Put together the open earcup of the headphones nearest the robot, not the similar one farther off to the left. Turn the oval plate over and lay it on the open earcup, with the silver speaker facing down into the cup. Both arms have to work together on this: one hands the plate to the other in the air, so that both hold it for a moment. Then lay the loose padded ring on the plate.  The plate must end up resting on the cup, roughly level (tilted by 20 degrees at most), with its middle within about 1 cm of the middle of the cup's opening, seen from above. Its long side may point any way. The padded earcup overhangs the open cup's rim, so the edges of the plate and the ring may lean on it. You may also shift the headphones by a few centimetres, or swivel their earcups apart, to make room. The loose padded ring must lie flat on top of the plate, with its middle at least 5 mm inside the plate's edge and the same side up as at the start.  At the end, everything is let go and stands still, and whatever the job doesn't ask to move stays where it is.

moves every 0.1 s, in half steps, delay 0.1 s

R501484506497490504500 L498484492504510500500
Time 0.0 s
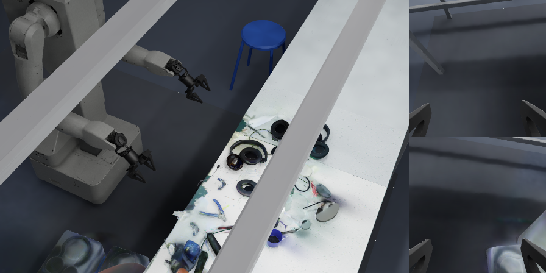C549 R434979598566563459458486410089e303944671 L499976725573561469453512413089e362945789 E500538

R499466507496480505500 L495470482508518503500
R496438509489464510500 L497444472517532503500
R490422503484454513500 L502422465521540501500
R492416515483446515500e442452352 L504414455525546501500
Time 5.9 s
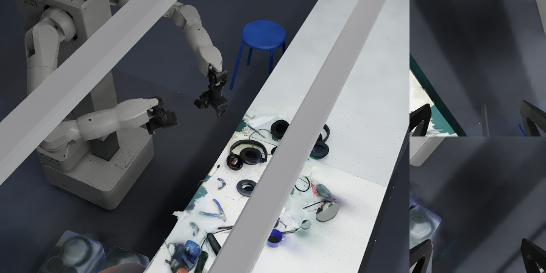C549 R452932629508596528595484527089e344896584 L507932653491599493439500579089e474881758 E500538

B519500500
B520500500
B520500500
B520500500
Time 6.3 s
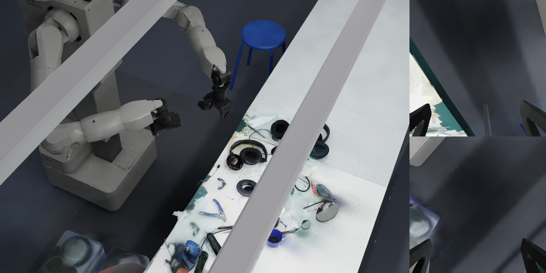C549 R456932627508596528595484527089e348896582 L511932651491599493439500579089e478881756 E500538

B520500500
B519500500
B519500500
B519500500
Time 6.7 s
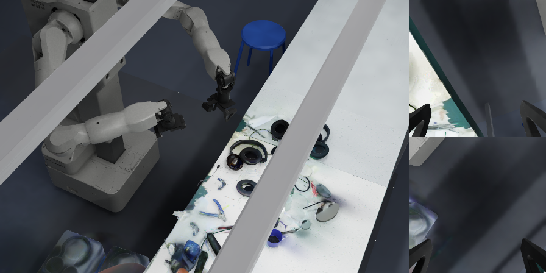C549 R460932624508596528595484527089e353896580 L515932648491599493439500579089e483881754 E500538

B519500500
B520500500
B520500500
B520500500
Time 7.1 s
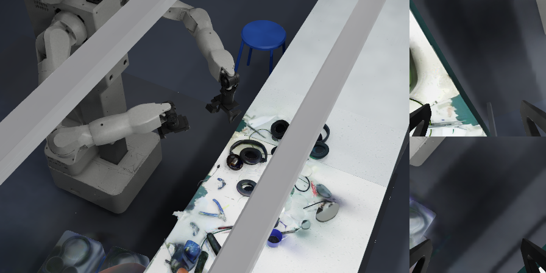C549 R465932622508596528595484527089e357896578 L520932646491599493439500579089e487881752 E500538

B519500500
B519500500
B519500500
B519500500
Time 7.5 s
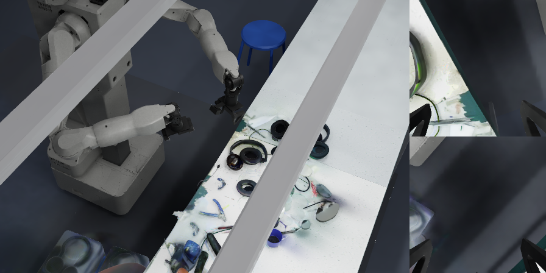C549 R469932620508596528595484527089e361896576 L524932644491599493439500579089e492881750 E500538

B520500500
B520500500
B520500500
B520500500
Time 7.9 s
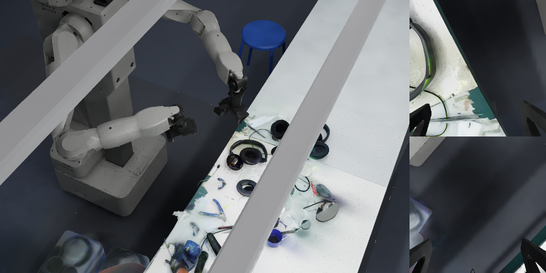C549 R473932618508596528595484527089e366896573 L528932642491599493439500579089e496881747 E500538

B519500500
B519500500
B519500500
B519500500
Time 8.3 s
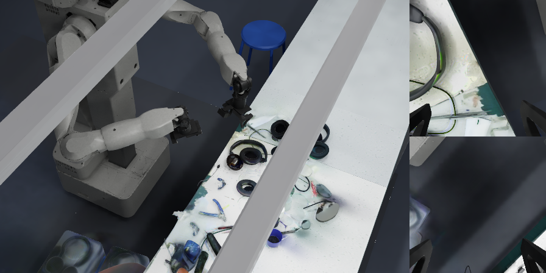C549 R478932616508596528595484527089e370896571 L533932640491599493439500579089e500881745 E500538

B520500500
B520500500
B520500500
B519500500
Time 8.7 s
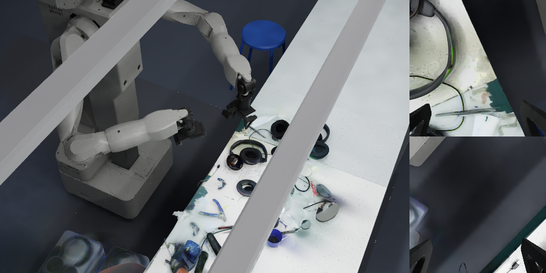C549 R482932613508596528595484527089e374896569 L537932637491599493439500579089e504881743 E500538

B519500500
B519500500
B519500500
B520500500
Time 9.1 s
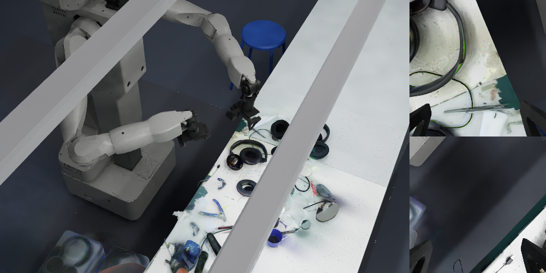C549 R486932611508596528595484527089e379896567 L541932635491599493439500579089e509881741 E500538

B520500500
B520500500
B520500500
B519500500
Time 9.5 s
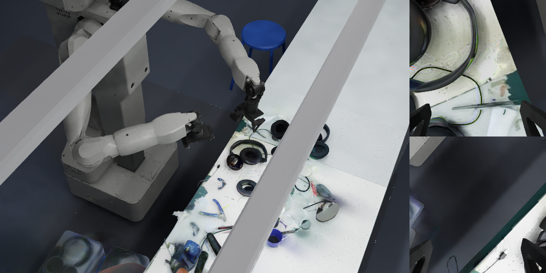C549 R491932609508596528595484527089e383896564 L546932633491599493439500579089e513881738 E500538

B519500500
B519500500
B519500500
B520500500
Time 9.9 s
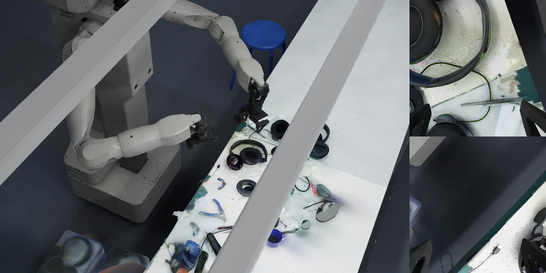C549 R495932607508596528595484527089e387896562 L550932631491599493439500579089e517881736 E500538

B520500500
B520500500
B519500500
B519500500
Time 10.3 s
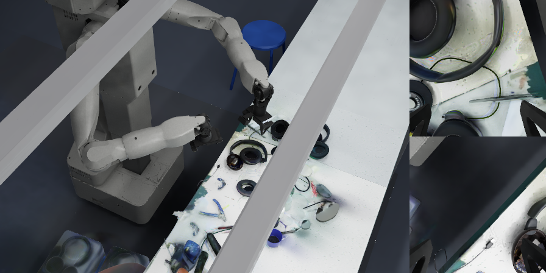C549 R499932604508596528595484527089e392896560 L554932628491599493439500579089e522881734 E500538

B519500500
B519500500
B520500500
B520500500
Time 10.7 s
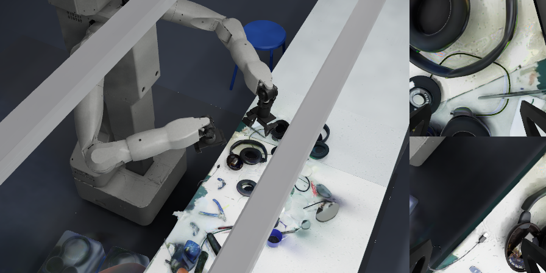C549 R504932602508596528595484527089e396896558 L559932626491599493439500579089e526881732 E500538

B520500500
B520500500
B519500500
B519500500
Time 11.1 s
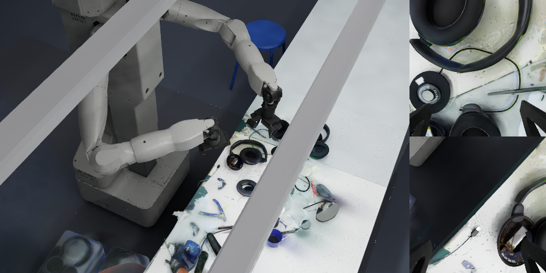C549 R508932600508596528595484527089e400896556 L563932624491599493439500579089e531881729 E500538

B519500500
B519500500
B520500500
B520500500
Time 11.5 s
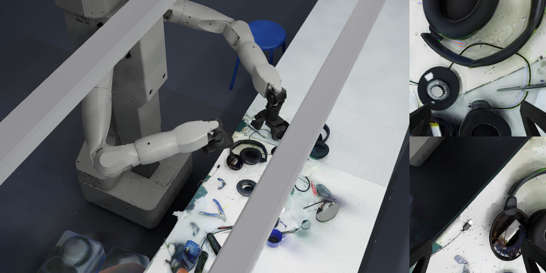C549 R512932598508596528595484527089e405896553 L567932622491599493439500579089e535881727 E500538

B520500500
B519500500
B519500500
B519500500
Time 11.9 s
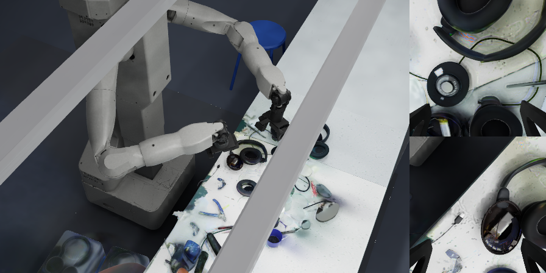C549 R517932596508596528595484527089e409896551 L572932620491599493439500579089e539881725 E500538

B519500500
B520500500
B520500500
B520500500
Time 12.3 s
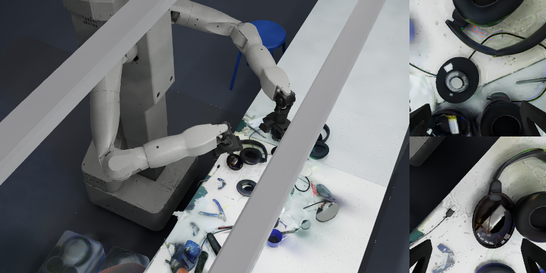C549 R521932593508596528595484527089e413896549 L576932617491599493439500579089e543881723 E500538

B520500500
B519500500
B519500500
B519500500
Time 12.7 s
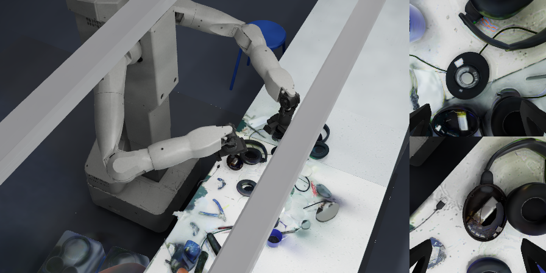C549 R525932591508596528595484527089e418896547 L580932615491599493439500579089e548881721 E500538

B514500500
B510500500
B505500500
hold
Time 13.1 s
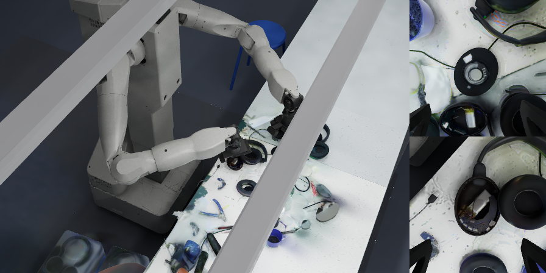C549 R529932589508596528595484527089e421896545 L584932613491599493439500579089e551881719 E500538

hold
hold
R497502513501500502460 L488520504500496500500
R495506525501498502460 L477542507500492500500
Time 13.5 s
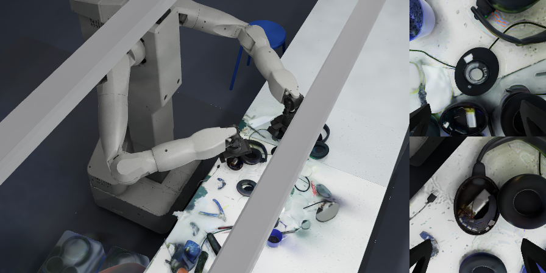C549 R529932589508596528595484527082e421896545 L584932613491599493438500579089e551882719 E500538

R498522526501498502470 L478568509501492502500
R502536526500498500490e505492497 L488584511e490522507
R502536517e505486493 L502570508e496510500
R504518498 L510544502
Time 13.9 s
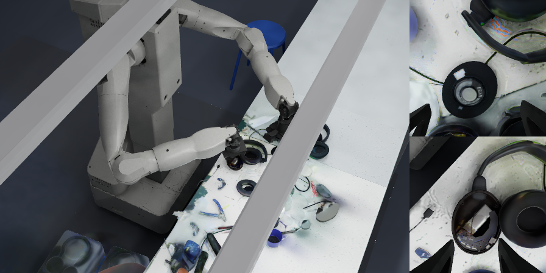C549 R527939596506596529595485529044e422897545 L580945614491599493436499577089e549886720 E500538

R512492485 L513514498
R509492491 L504500495
R503498496
R504498498
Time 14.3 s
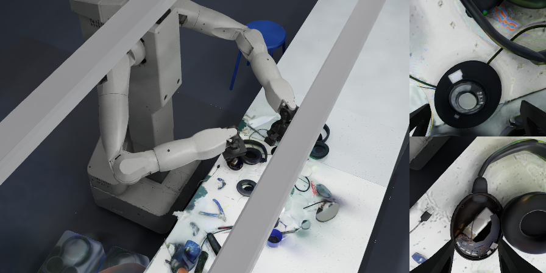C549 R528939595507596529595485528044e422896545 L581949615491599493435499576089e549887719 E500538

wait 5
R501510502 L503508496
R504520503 L506516495
R503528505 L507520492
R504526507500502500500 L505520493
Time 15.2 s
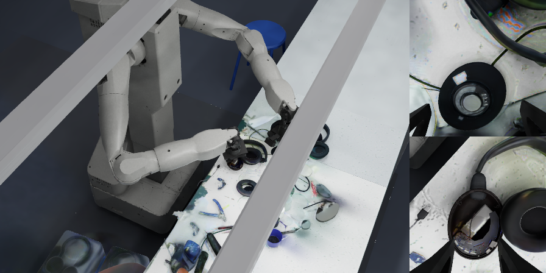C549 R529941594508596528595485527044e422896545 L582949613491599493435500576089e549887718 E500538

R500520509e504496498 L503516496
R496520506e502492495 L500516500
R497514499 L501516502
R505506493 L502516504
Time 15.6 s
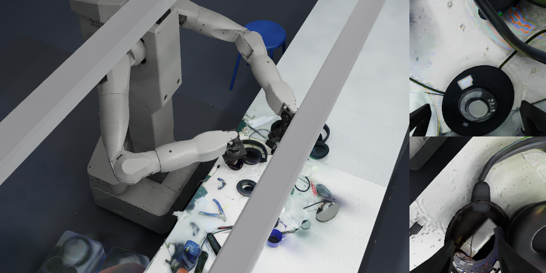C549 R529947597507596528595485528044e423896546 L583951612491599492435500576089e548888717 E500538

R502510495 L499516503e503496501
R500510500 L499514503e504494503
R501506502501500502510 L501506502
R501502502500500500510 L509496500
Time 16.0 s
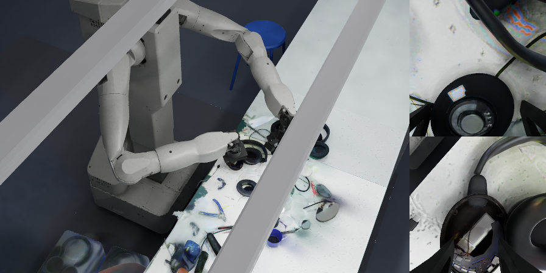C549 R530947595508596528595485526046e423896545 L582955613490599494436499577089e548888716 E500538

R501502502500498500516 L506494499499498498495
R499502503500498500511 L504496500499498498495
R502502504500498500516 L503498501499498498491
R503502505500500500512e504492495 L503500501500498500491
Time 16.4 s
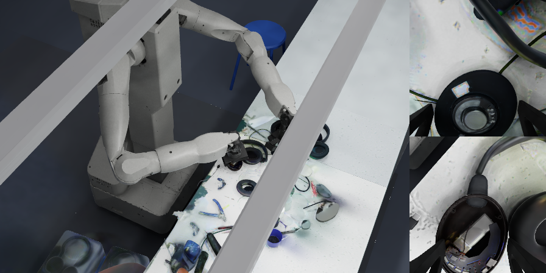C549 R530947595507596528595485526064e423896545 L583955613491599493435499576083e548888716 E500538

R503502505500500500517e506490495 L501498502500500500491
R504498500500500500512 L501498502500500500491
R502498499500500500506 L503500501500500500495
L500500500500500500495
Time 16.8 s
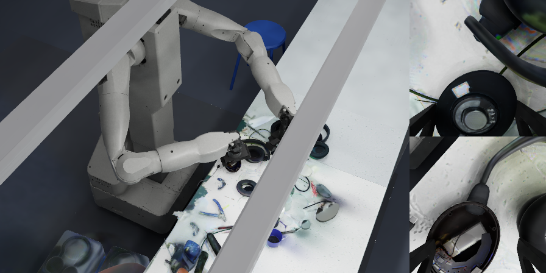C549 R530948596507596528595485527082e424895545 L583955612491599493435500576076e548888716 E500538

L500498500500500500495
L500500500500500500505
R500498500500500500495 L500492500
R500498500500500500495 L500484500
R499488498500500500491 L502454499
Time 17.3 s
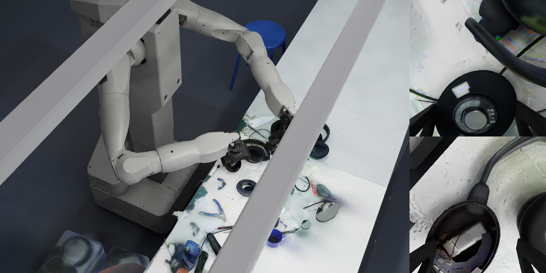C549 R530948596507596528595485527079e424895545 L583955612491599493435500576076e548887717 E500538

R497478495500500500491 L503426501
R500442482506502499516 L495408496494496505500
R502408470510502497521 L485404492488492511500
R509422469525506492513 L475434495479486524500
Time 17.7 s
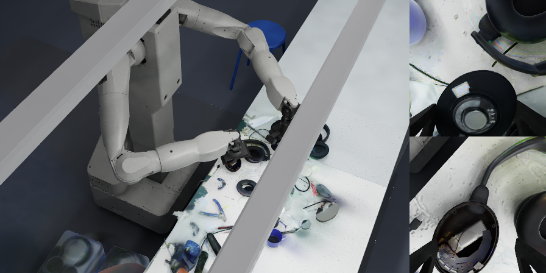C549 R530942595507595531595485526083e423894544 L581940611488599490434500575076e550884719 E500538

R510452479540508491500 L474464498473484534500
R501482488548508493500 L470486502471482540500e486532543
R493500490547506496500 L462500506474482541500e483540545
R500492491548508493500 L461490502474480541500
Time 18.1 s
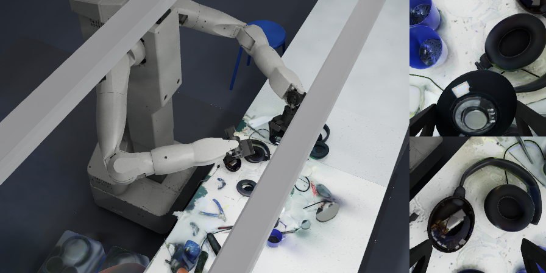C549 R533929592516581556594471515089e418891542 L576929608468589468426498567076e549886725 E500538

R505482488548508493500 L463480494471480540500
R507480487548508493500 L460484496471482540500
R508484489548508493500 L458492497471482540500
R507486492548508493500 L456494498472482541500
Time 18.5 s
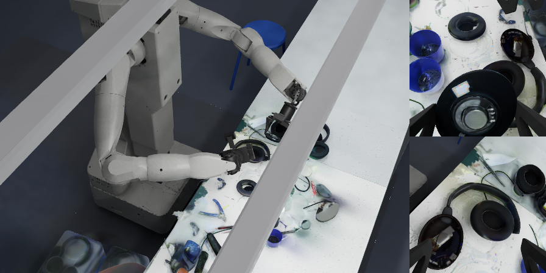C549 R535923590523556579593463499089e413895543 L569922606452568444419491558076e544896732 E500538

R508484494548508493500 L455492496472482541500
R510484497549508491500 L454490494471484540500
R509482495549508491500 L452488493471484540500
R507486496550508492500 L450486490472484541500
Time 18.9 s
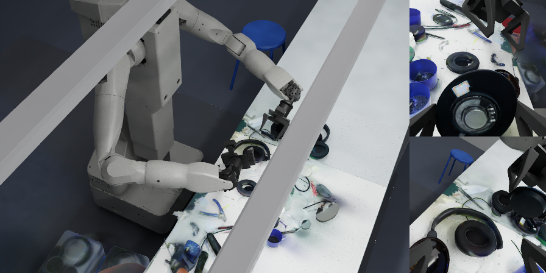C549 R537917587531524592589460480089e412900547 L564916605447539425416480550076e534908737 E500538

R508488498548506493500 L447486489472484541500
R510488502546506492500 L449486488469484541500
R512486505544506493500 L449484488469484541500e402578489
R514490513525504496500 L453488488474486536500e409568484
